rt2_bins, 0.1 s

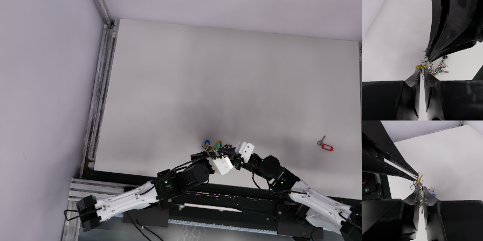R 194 48 204, 36 92 -14, 93 -37 0, 1. L 185 87 212, 68 -58 -45, -73 -56 -38, 3. Camera 11 173 1369, 23 3 -97, 11 -99 0

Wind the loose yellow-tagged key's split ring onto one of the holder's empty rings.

0 128 128 128 128 128 128 255 128 127 128 128 128 128 255
